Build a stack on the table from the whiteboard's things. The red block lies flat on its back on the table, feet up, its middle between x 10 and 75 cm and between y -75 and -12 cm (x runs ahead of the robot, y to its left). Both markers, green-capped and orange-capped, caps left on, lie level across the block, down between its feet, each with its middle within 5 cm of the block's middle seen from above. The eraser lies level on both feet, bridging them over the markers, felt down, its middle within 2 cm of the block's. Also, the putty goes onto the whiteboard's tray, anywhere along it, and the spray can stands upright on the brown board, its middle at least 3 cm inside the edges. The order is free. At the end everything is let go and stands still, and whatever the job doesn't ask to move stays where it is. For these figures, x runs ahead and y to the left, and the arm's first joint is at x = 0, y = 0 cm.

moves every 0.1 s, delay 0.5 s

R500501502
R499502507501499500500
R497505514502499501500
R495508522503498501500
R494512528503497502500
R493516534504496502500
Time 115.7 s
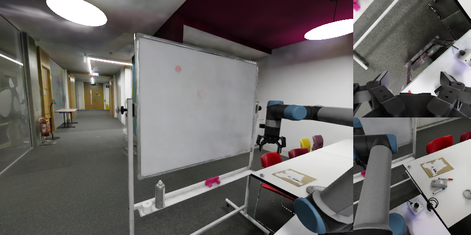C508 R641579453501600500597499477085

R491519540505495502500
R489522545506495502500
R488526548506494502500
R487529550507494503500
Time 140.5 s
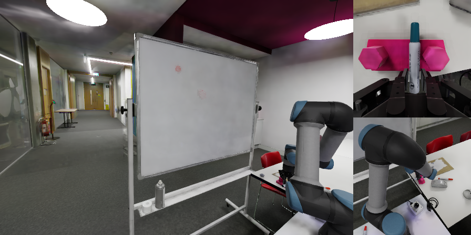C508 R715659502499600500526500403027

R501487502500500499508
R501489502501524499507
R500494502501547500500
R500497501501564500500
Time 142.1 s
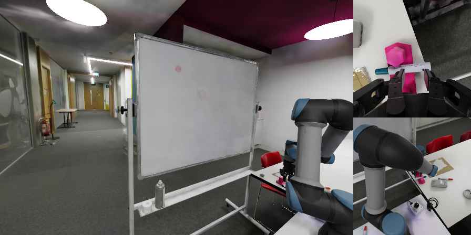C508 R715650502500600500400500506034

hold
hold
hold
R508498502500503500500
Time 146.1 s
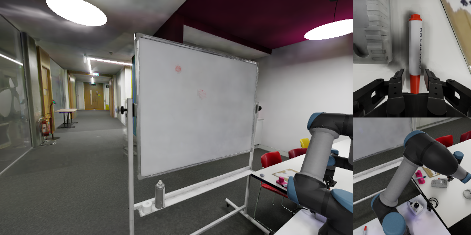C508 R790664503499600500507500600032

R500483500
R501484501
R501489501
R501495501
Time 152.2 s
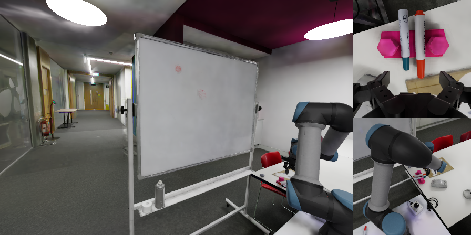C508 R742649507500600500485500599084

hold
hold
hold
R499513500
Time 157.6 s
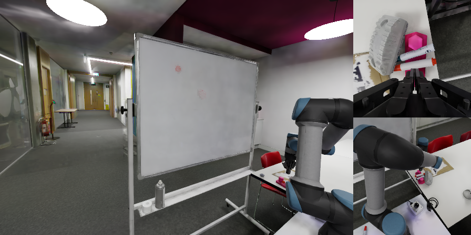C508 R721638510500600500403500474001

R507501498500505511540
R507500499499506512540
R509500499499507513540
R508500499499506512530
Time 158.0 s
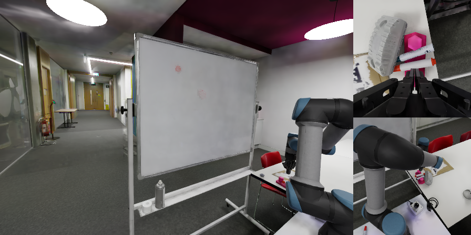C508 R723638509492600500403493478016

R507501498500505511518
R507501499500505511506
R506501499500504509500
R506500499499504508500
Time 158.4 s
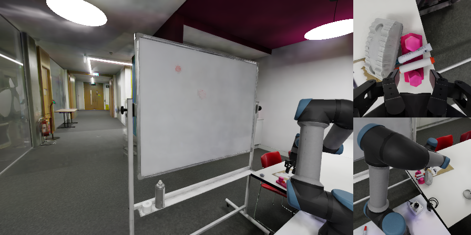C508 R725638509476597500404476486069

R505500499499504508500
R505500499499504507500
R504501500500503507500
R504501500500503506500
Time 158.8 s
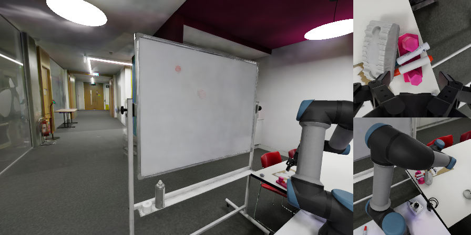C508 R728638508464593501407464492081

R504501500500503506500
R503501499500502504500
R503501499500502504500
R503501499500502504500
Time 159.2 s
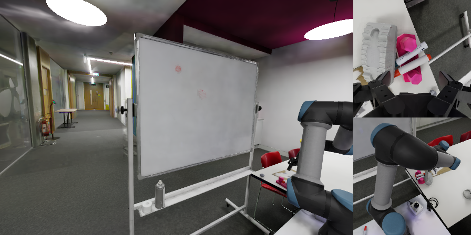C508 R729637508456590502410456496081

R503501500499502504500
R503501500499502504500
R503501500499502504500
R503500499500502504500
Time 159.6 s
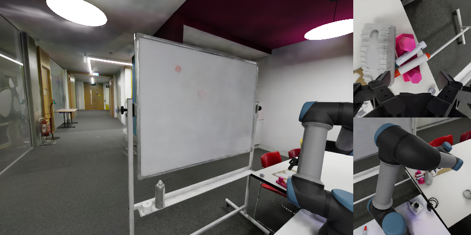C508 R730637508452587503413452498081

R503500499500502504500
R503501500500502504500
R504501500500502505500
R503501500500502505500
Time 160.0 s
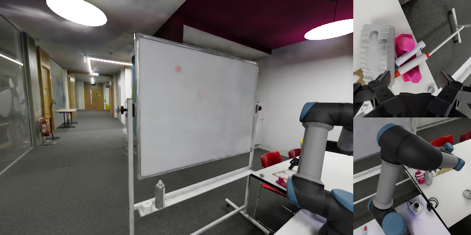C508 R731637508448585504415448501081

R503501499500502503500
hold
hold
hold
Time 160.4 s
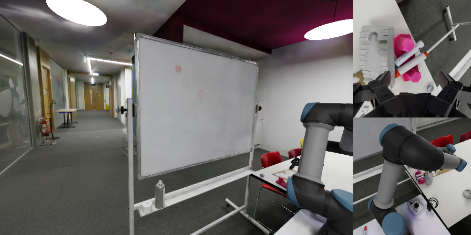C508 R732637508444583505417444503081

hold
R518510498
R550528492
R562536489
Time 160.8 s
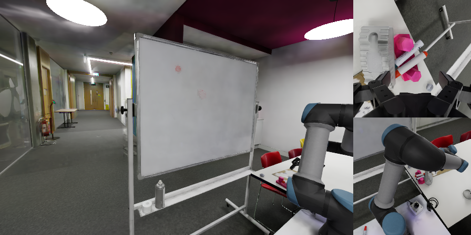C508 R732637508442581506419442504081

R540525491
R512508497
hold
hold
hold
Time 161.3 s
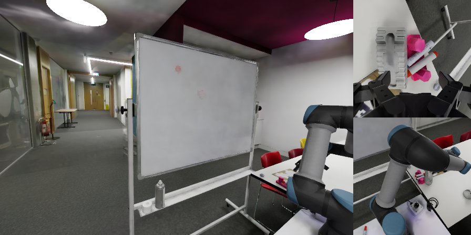C508 R746645506442581506419442504081

hold
R492512500
R477531499
R471538498
R480524499
R493508500
R498501500
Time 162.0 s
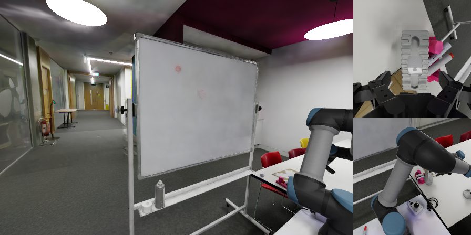C508 R749647505442581506419442504081

R498501500
hold
hold
hold
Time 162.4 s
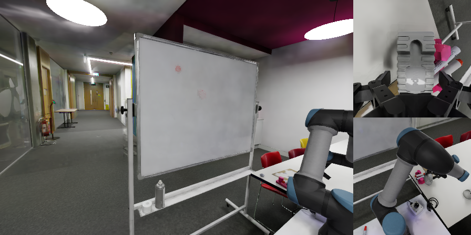C508 R742657504442581506419442504081

hold
R499500500500500500460
R499500500500500500460
R500499500500500500460
R500498500500500500460
R500493500500500500460
R501487500500500500460
R501482501500500500460
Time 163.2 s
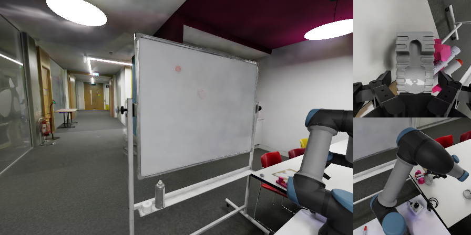C508 R741657504442581506419442504064

R501481501
R502481501
R502480501
R502485501
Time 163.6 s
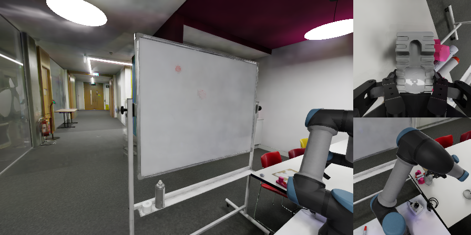C508 R741656504442581505419441504052

R502491501
R502496501
R502497501
R501497500
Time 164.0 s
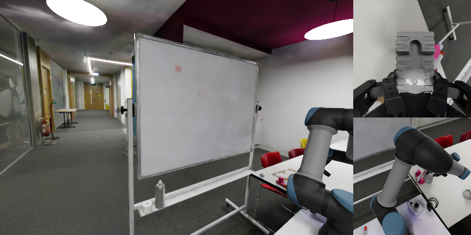C508 R741650504441581505419441504052

R501497500
R501498500
hold
hold
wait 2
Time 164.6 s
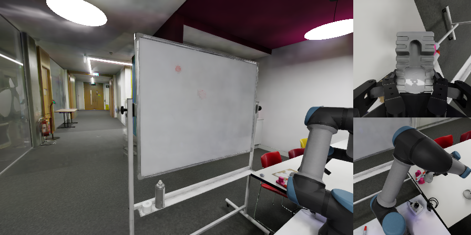C508 R741648504442581505419441504052

hold
hold
R495498501500497496490
R482494504499491486490
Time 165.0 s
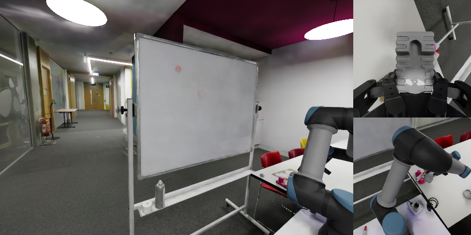C508 R741648504442581506419442504052

R466487508498484473490
R456477511499480464490
R455469512502481461490
R461466510505485465490
R472474507505491476490
R486487503502496489490
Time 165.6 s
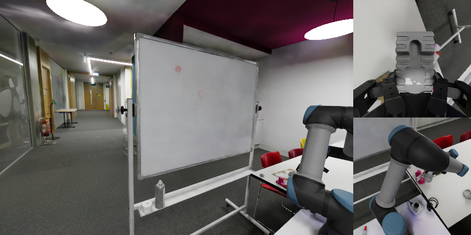C508 R736646505455589500411455496052

R495498501
R499502499
R499502500
R499502500
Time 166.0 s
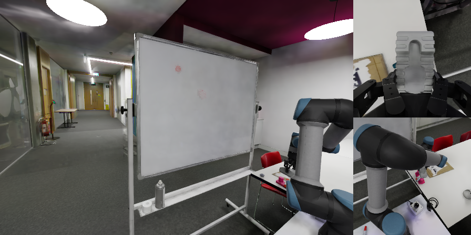C508 R722634509498600500403498476052

R499502500
hold
hold
hold
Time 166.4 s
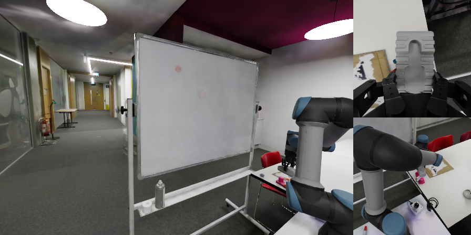C508 R721634509500600500403500475052

hold
R500514500
R500540500
R500550499
R499533499
R500509500
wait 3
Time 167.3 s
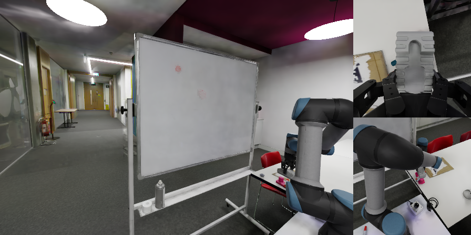C508 R721645509500600500403500475052

hold
R500500500500500500534
R500499500500500500534
R500493500500500500534
R500488500500500500525
R500484500501491500513
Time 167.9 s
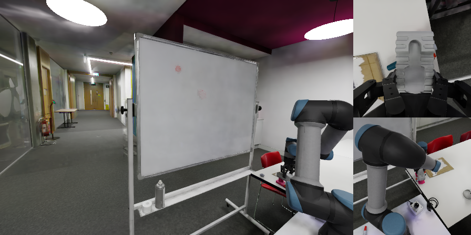C508 R721647509500600500403500475052

R501483500501483500500
R501483501501477500500
R501483501500478500500
R500483501500477500500
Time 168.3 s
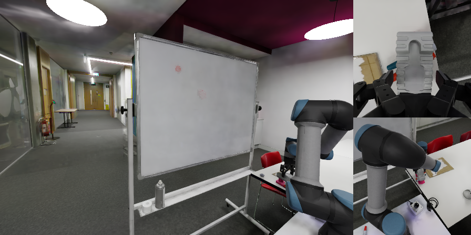C508 R721645509500600499403500475084

R500482500500477500500
R500488500501468500500
R500493501501459500500
R501498501501452500500
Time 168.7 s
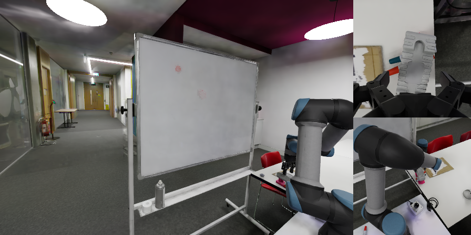C508 R721640509500600500412500453085

R501498501501452500500
R500498500501453500500
R500498500500453500500
R500499500500470499500
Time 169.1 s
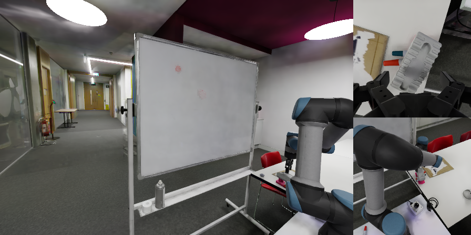C508 R721636509500600500443499418085

R500499500500487500500
hold
hold
hold
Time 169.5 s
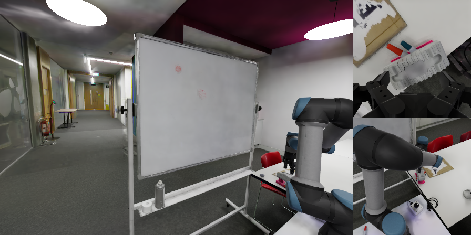C508 R721636509500600500498500400085

hold
R504501503500499502500
R514504510498495507500
R528509518496490514500
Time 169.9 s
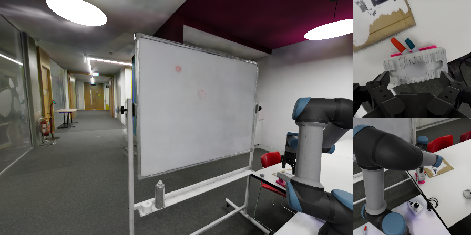C508 R721636509500600500504500400085

R539513522495487520500
R543514521497487522500
R539512516499489521500
R527509510501493514500
R513505504501497507500
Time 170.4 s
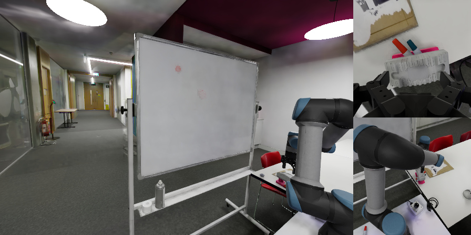C508 R725637512492600497509498400085

R503503501
hold
hold
hold
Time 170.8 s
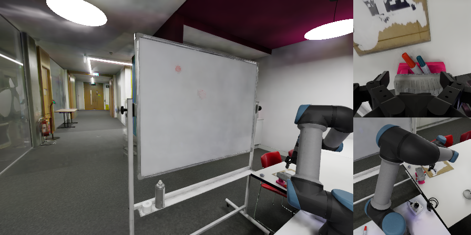C508 R739641519468594492524500403085

R496516500
R486546498
R475573494
R474567492
R484536495
R494510499
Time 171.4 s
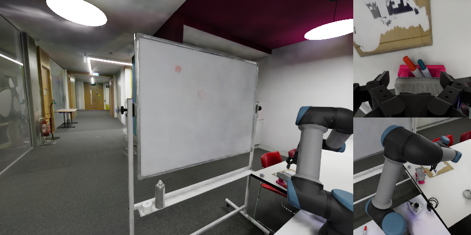C508 R739642519467594492525500403085

hold
hold
hold
hold
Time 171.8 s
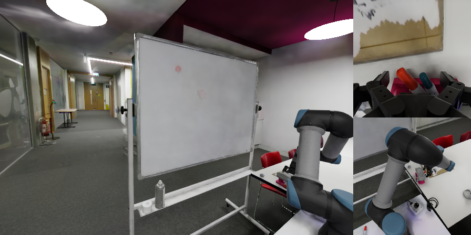C508 R732664517467594492525500403085

R501500494
R502500488
R504499483
R505498484
R505498488
R505498488
R505497487
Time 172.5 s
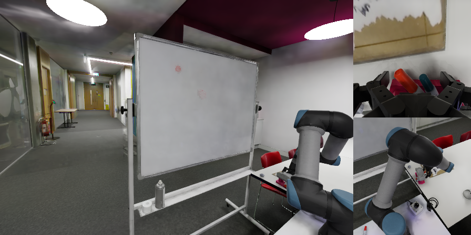C508 R732664515467594492525500403085

R505497485
R505497486
R505497487
R505497492
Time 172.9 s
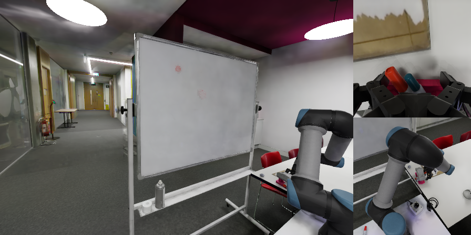C508 R732665511466594491525500403085

R504495498
R504493503
R506487503
R507484502
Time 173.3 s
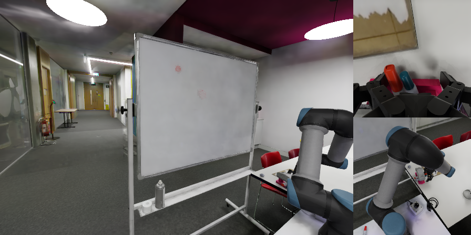C508 R733665505466594491525500403085

R508481502
R508481502
R508481502
R507486501
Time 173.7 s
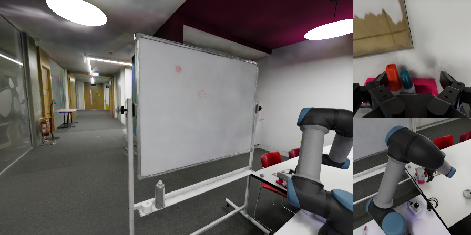C508 R734663505466594491525500403085

R505491501
R504495500
R503496500
R503496500
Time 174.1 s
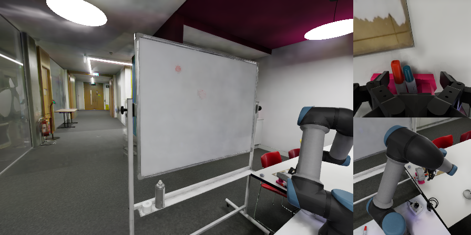C508 R736658506466594491525500403085

R503496500
R502498500
hold
hold
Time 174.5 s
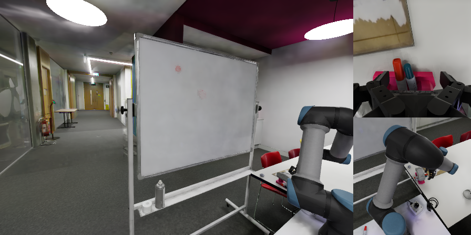C508 R736656506466594492525500403085

hold
hold
R500485507502496499500
R496446523509486496500
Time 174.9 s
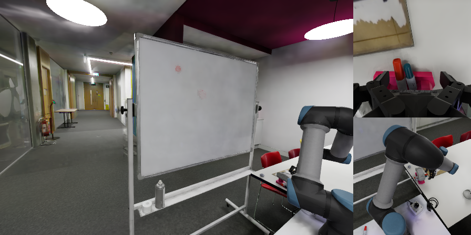C508 R737655506467594492525500403085

R487399540517474492500
R475367544522466490500
R467368535521467490500
R471403520515476492500
R483454509507488496500
R494489503501496499500
R498501501
